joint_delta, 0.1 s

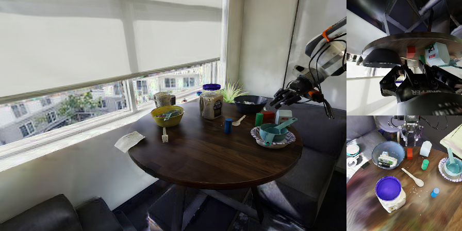R joints -1 16 -47 -113 65 102 -122, 538 -271 67, 53 57 -62, -73 68 0, 43. Camera 295 642 374, 68 -63 -37, -70 -71 -7

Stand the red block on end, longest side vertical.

R498507500505501496499501
